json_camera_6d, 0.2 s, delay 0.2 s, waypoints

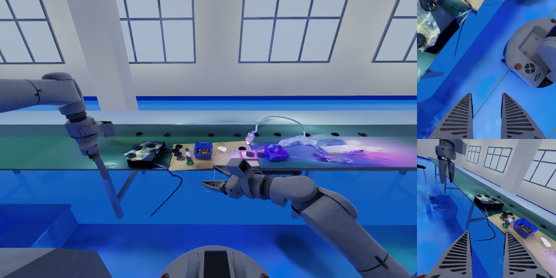R 7 143 659, -66 2 75, 59 -62 52, 73. L -434 137 699, 6 87 50, 61 37 -70, 63. Base. Camera 602, 0 -89 -46
{"right": {"position": [0.007, 0.143, 0.659], "rotation": [-0.474, -0.787, -0.395, 0.587, -0.617, 0.525], "gripper": 0.073}, "left": {"position": [-0.434, 0.137, 0.699], "rotation": [0.792, -0.342, 0.506, 0.608, 0.367, -0.704], "gripper": 0.063}, "base": [0.000, 0.000, 0.000]}

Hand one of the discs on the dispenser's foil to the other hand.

{"right": {"position": [0.007, 0.142, 0.659], "rotation": [-0.473, -0.786, -0.398, 0.588, -0.618, 0.522], "gripper": 0.073}, "left": {"position": [-0.434, 0.137, 0.699], "rotation": [0.793, -0.337, 0.508, 0.607, 0.361, -0.708], "gripper": 0.063}, "base": [0.030, 0.000, 0.000]}
